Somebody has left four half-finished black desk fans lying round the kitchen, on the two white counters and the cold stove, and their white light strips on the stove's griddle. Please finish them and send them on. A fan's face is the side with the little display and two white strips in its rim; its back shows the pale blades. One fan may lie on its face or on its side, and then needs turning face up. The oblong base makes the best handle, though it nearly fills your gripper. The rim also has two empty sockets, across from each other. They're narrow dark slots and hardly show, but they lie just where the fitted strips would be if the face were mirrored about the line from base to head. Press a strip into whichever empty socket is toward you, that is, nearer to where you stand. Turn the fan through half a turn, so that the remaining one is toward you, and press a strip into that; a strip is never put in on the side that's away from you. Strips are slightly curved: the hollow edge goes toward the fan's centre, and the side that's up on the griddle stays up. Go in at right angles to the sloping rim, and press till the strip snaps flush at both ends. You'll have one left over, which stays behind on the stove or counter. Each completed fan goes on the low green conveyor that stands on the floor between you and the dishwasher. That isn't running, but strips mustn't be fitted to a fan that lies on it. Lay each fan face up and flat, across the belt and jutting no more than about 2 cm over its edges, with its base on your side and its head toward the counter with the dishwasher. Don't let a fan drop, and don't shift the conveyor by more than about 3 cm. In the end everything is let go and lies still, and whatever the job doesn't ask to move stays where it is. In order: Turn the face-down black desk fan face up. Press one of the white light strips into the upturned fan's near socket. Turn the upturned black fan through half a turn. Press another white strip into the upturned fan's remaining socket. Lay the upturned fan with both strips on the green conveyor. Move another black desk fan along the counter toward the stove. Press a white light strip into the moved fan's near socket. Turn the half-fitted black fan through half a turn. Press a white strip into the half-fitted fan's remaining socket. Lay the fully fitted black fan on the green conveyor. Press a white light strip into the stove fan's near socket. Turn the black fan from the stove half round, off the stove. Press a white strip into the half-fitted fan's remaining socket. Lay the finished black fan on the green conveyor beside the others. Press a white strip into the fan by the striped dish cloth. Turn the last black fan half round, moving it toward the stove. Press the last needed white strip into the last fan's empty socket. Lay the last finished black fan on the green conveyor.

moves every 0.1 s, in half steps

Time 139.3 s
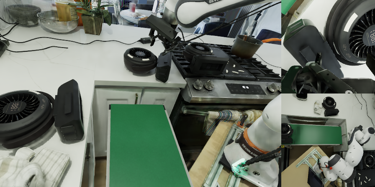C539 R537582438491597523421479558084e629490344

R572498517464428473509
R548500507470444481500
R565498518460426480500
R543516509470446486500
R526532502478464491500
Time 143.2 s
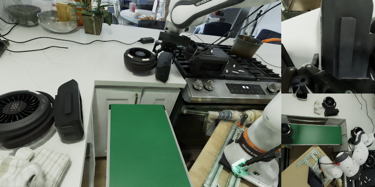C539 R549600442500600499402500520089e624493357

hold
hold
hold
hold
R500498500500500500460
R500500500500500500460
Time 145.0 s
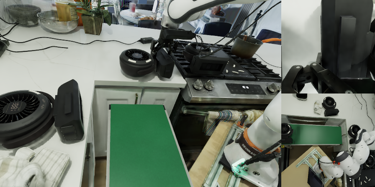C539 R543595444501600501406501466077e622494359

R436470533498380501490
R435468531497378499490
R434466529497378499490
R434466529497378499490
R434464529496378502490
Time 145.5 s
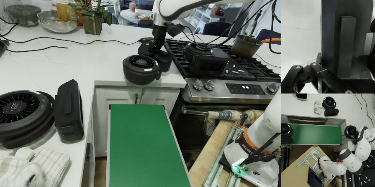C539 R534595448501600501454501411077e617498366

R437464530496380502490
R437464530496380502490
R438464532498380501490
R438464532496378502490
R438466532496378502490
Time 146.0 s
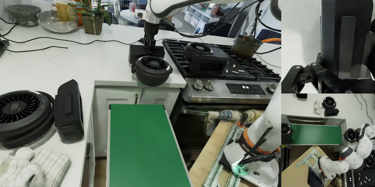C539 R524595452501600501527501404077e611503373

R439464531496378500490
R440464533496380502490
R441464534496380502490
R441464534495380503490
R448474534495390503490
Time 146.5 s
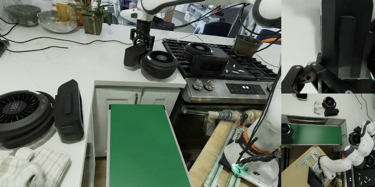C539 R514594456502600502585499447077e606510380

R453484531495402503490
R467498524495434503490
R480510517496460502490
R490500512496480502490
R496484509497488504490
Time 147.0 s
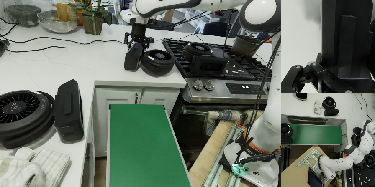C539 R509600458502600501597498477077e602516385

R495474507497492504490
R495474507497492504490
R495474507497494504490
R495474507497494504490
R498474505497496504490
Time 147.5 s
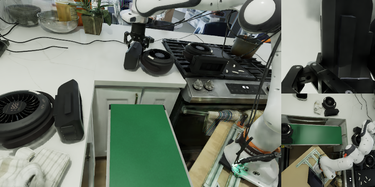C539 R509598459501600501598499479077e602516385

R501478502
R502486499
R503494496
R500500496
R499502494
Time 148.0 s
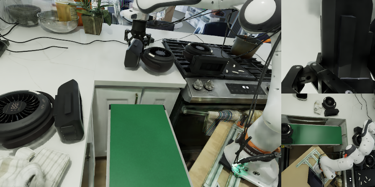C539 R509596459500600500598500480077e602517386

R500502496
R500502496
hold
R500510496
R500518496
R500522496
R498524496
R497524499
R496522500
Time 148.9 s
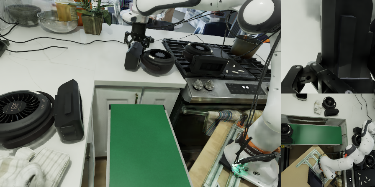C539 R509599459502600498598498481077e602517386

R495520503
R495524503
R495524503
R495522503
R495522503
R495522503
R495522503
R495522503
R495522503
R496520505
R496520505
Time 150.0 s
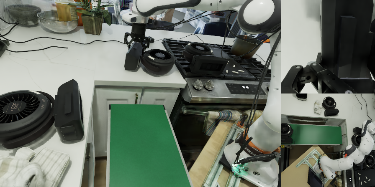C539 R509600458502600498598498481077e602517386

R497514504504502503514
R498510501504502503512
R500504500504502503512
R501498497504502503506
R500492500
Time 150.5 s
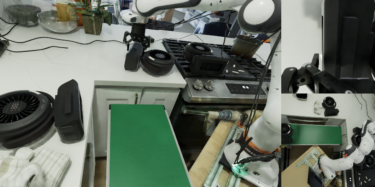C539 R509599458501600499598499481089e602517386

R499488503
R499452503
R498418505
R520384503500522500460
R540364500500542500460
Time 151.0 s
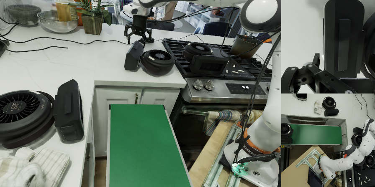C539 R509588460500600500597500477081e603515385

R591396507499570498460
R636434516499592498460
R675476525496606497468
R698504527496612497478
R703514529499614498488
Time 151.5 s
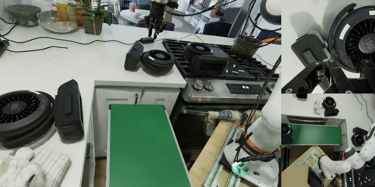C539 R533575466500600499570499429034e613505378

R700516526502616499500
R693512527503616501500
R688510530503616501500
R683508537503616501500
R678508546503614501500
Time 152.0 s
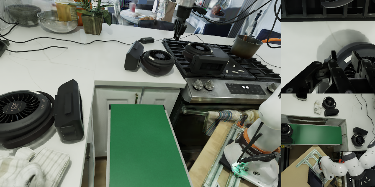C539 R569576475501600499506499400033e625497371

R673508549504614503500
R669510549504614503500
R667510536504616503500
R666508521503616501500
R665506499503614501500
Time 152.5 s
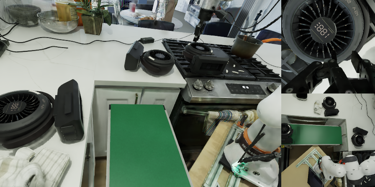C539 R602576484501600498439499421033e632495369

R664504479503614501500
R666504456504614503500
R669504439504614503500
R669504427505614502500
R668506421504614500500
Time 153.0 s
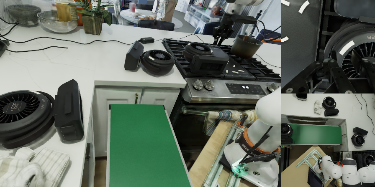C539 R635576479500600498402499480033e639492361

R656522423504608500500
R645540428504600498500
R612588438503580496500
R584628448502564495500
R550646461502544495500
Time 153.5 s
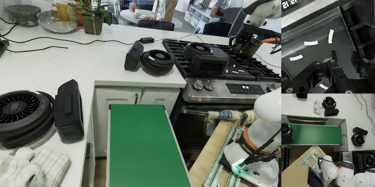C539 R659586468497600499406498533033e643490353

R529648469502530495500
R516616483502518495500
R512584492502512495500
R510556497502508495500
R510540502503506496500
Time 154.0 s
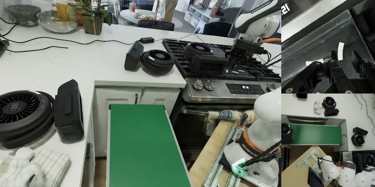C539 R661605465499600499409499541033e643491356

R508532503
R507530501
R507528501
R505526502
R505522502
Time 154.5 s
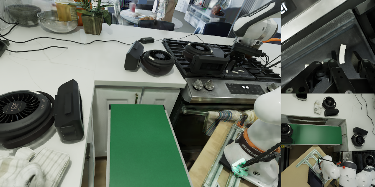C539 R661608465499600499409500541033e643491358

R505520502
R505516502
R505514502
R505512502
R505510502
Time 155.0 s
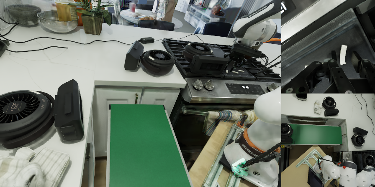C539 R661609465500600500409500542033e643491358

R503510501
R503506501
R500504500
hold
hold
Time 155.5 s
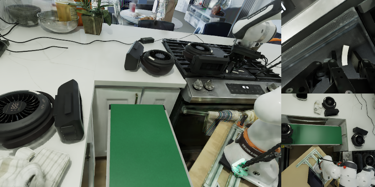C539 R662610465500600500410500543033e643491359

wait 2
R496502502500498500492
R496506505497498499492
R497510504497498499487
R499512503499500498493
R502508504500500500491
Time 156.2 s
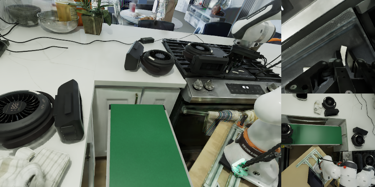C539 R661611465500600500410500543017e643491359

R504508503
R503508501498500501495
R503508501
R503508501497500499495
R503506501
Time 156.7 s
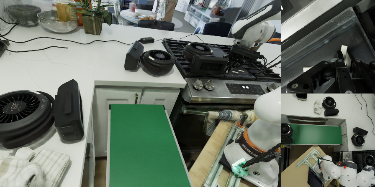C539 R661611465500600500410500543012e643491359

R503506501497500499494
R503506501497500499495
R503506501497500499489
R503506501497500499489
R503506501497500499489
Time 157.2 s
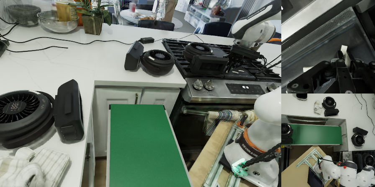C539 R661611465500600500410500543011e643491359

R503506501
R503506501
R503506501
R503506501
R503506501
R503506501
R503506501
R503486501
R503466501
R491420505500504500490
R475376508504508503490
R453334513507514505490
R435308513510518506490
R418308511513522507490
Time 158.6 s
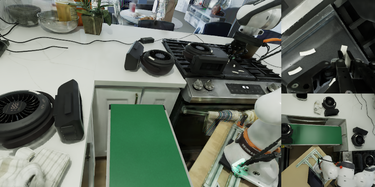C539 R655591470498600505413496549011e643490353

R408320509513524507490
R386358505511526508490
R368392500512526510490
R343434495510526511490
R327462487510526511490
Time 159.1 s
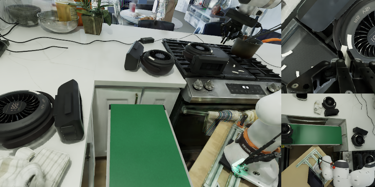C539 R632569473494599514423486562011e643489344

R319476476510526511490
R318484465513526512490
R324488446514526513490
R329488430516526514490
R338486412516526514490
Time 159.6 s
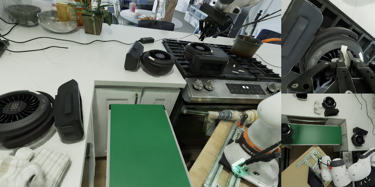C539 R597569468490597522434477572011e640489340

R345486399516526514490
R356486385514526515490
R365488376514528515490
R381504368514528515490
R392520364514526515490
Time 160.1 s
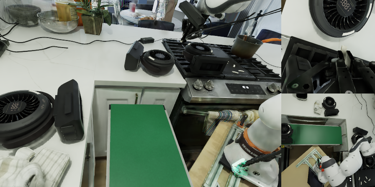C539 R566569449485594531449466579011e639489329

R412550363514526515490
R426574365514526515490
R455584408513520512490
R478584453510514506490
R497562490506508504490
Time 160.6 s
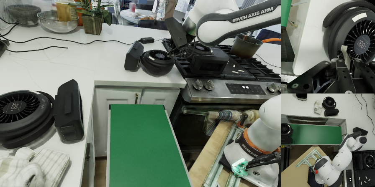C539 R552584430481591538461458582011e639491321

R505544515505506502490
R506522520504504500490
R504508516
R503498510505502497490
R504494507505500497490
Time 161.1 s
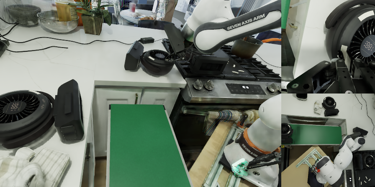C539 R552589432480590538464457583011e637490323

R503492505505500497490
R503492505505500497490
R505492504
R504492503
R503492501
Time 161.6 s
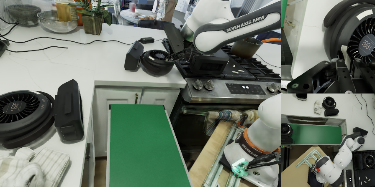C539 R552588432481590540463456582011e636490322

R502494499
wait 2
R501502497
R501504497
R501504497
R503504496
R504504498
R504504498
R504504498
R502502499
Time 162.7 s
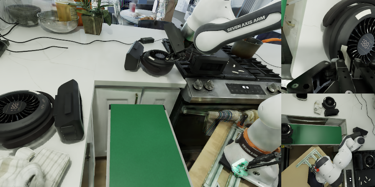C539 R553587432481590541463455582011e636491322

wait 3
R496506502
R495510503
R494514505
R492516506
R491516509
R490514512
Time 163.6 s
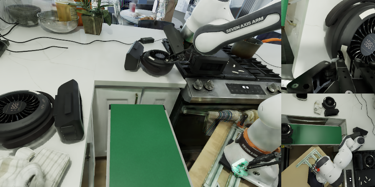C539 R553589432483590540463457582011e636490323

R489510510
R488506511
R488502511
R488502511
R488500511
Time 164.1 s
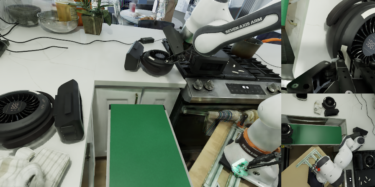C539 R553590432483590539463457582011e636490323

R487500509
R488502508
R492502506
R496500505
hold
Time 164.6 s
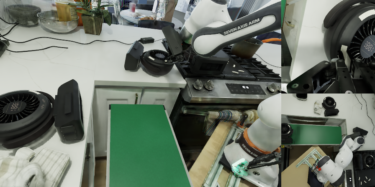C539 R552591433482590540463456582011e635490325

hold
hold
hold
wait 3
R502506499
R500510500
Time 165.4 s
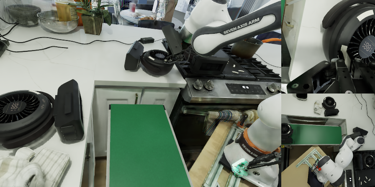C539 R552590434481590540463455582011e635490325

R499514503
R500516504
R497516508
R496518506
R496518506
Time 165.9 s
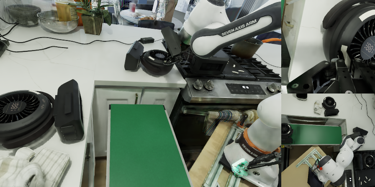C539 R551592434482590540463456582011e634490326

R496520506
R498516505
R497514504
R499510503
R500508500
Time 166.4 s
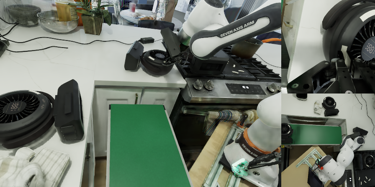C539 R551593435482590541463456582011e633490328

R500508500
R500508500
R500508500
R500508500
R500508500
R499514503
R499514503
R499514503
R499514503
R499514503
R499514503
R499514503
R499514503
R499514503
R499520503
R497526504
R498532505
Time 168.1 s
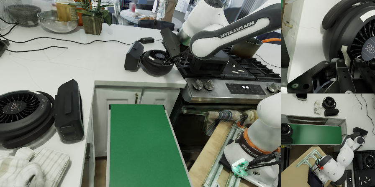C539 R551594435482589541463455582011e633490328

R500500500
R500500500500500500490
R502500499
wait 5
R501498497500500500514
R501498497500500500508
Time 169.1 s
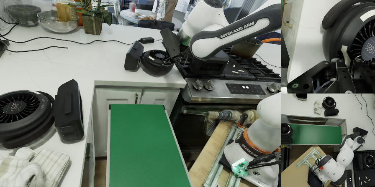C539 R551593435482589541463455581015e633490327

R501496497500500500508
R503496496
R507476487
R511456478
R484430490498478483540
R454412503497456468540
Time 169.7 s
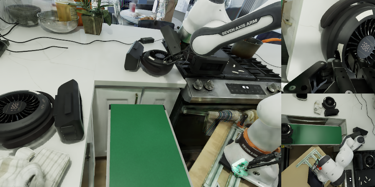C539 R550589435484590541458456580026e633490327

R403428529495432455540
R363456557492420448540
R334492576485412445540
R315516590478410444538
R312528598473410447529
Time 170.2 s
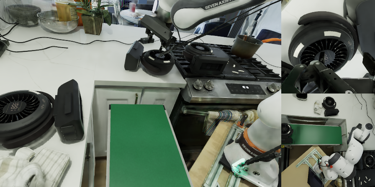C539 R529578443497593536415479548075e625492348

R317530598472414449519
R357524575476436465509
R398522559485462483500
R444526540490480494500
R479524515495488494500
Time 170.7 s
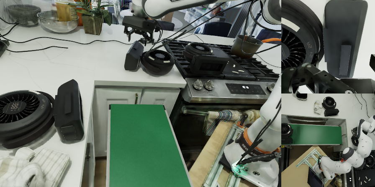C539 R509585456503596526403497523089e610505376

R492516497496490493500
R495506491498492492500
R495500487499492494500
R497500486499492494500
R498504487499492494500
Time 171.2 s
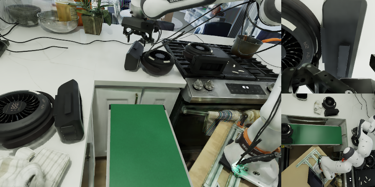C539 R508586456503597526402498521089e609506378

R500504491499494494500
R502504495
hold
hold
hold
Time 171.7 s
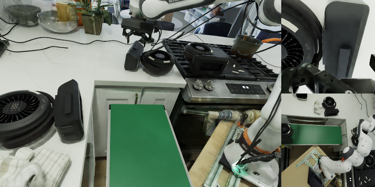C539 R508586455505597526402500518089e608507377

hold
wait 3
R496508502
R498518505
R497530508
R497540513
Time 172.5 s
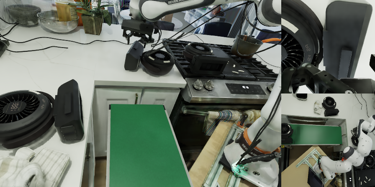C539 R509589455506597525402501519089e608507378

R497544515
R495542516
R496534513
R497528511
R497524508
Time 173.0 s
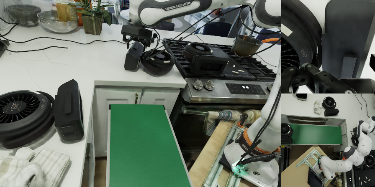C539 R509595457506597523402502519089e606510380

R497522508
R498520505
R498520505
R498520505
R499516503
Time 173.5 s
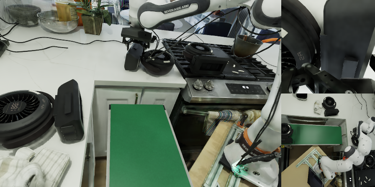C539 R509598458506597523402502518089e606511381

R499512503
R500508500
R500504500
hold
hold
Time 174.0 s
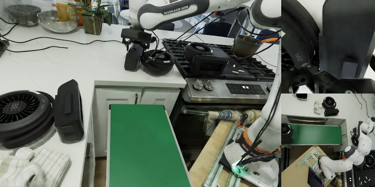C539 R508599459505597524402501518089e606511382

hold
R504500498
R506496499
R506494499
R506494499
